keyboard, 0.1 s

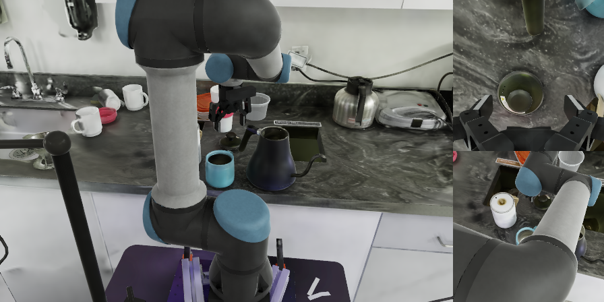R 12 550 1010, 0 100 1, -88 0 -48, 85. Camera 635, 0 54 84, 100 0 0

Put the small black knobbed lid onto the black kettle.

-
